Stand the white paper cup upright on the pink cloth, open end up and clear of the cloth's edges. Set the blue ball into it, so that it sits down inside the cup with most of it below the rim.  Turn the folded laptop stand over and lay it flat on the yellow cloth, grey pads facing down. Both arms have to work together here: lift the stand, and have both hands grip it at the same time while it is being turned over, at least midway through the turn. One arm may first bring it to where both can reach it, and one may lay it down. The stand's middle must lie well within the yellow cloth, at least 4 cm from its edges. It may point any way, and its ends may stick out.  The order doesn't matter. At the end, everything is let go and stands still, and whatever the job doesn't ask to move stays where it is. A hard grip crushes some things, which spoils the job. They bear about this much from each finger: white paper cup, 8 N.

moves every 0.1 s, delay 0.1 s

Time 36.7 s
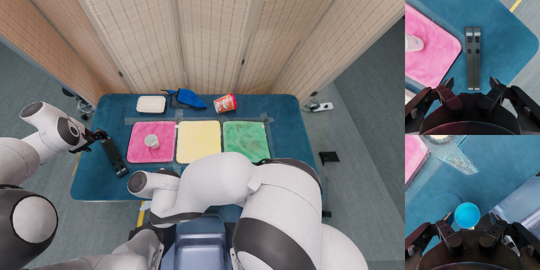C566 R445711263499600497573498431085e534574247 L363684319500600500419500441085e417560234

R493502507504502499500
R493501507504502499500
R493501507504501499500
R494501506503501499500
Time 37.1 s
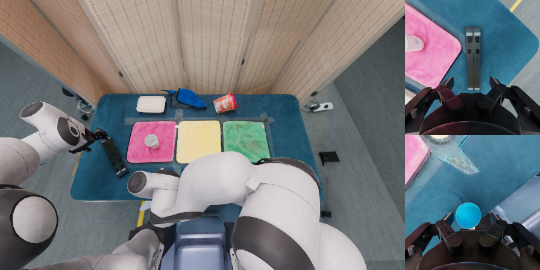C566 R444711263499600498572499431085e533574247 L363684319500600500419500441085e417560234

R497502504
R500501502
R502501501
R502500501
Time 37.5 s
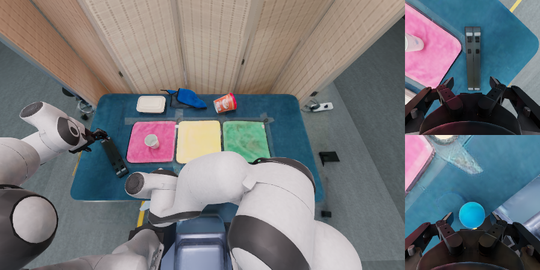C566 R443712264499600500572500430085e532575248 L363684319500600500419500441085e417560234

hold
hold
hold
hold
